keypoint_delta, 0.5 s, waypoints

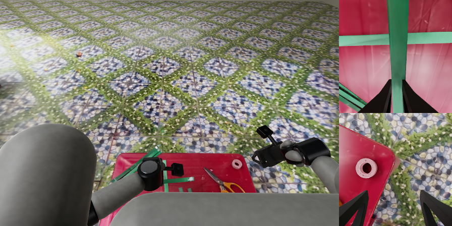R 381 630 359, -17 90 40, 91 -1 41, 65. L -58 678 273, 0 100 2, 6 1 -100, 13. Base. Camera 733, 0 72 69, 100 0 0

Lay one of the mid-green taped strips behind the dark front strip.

R500500500496500499505499502 L463503414495499501499500492 B500500500
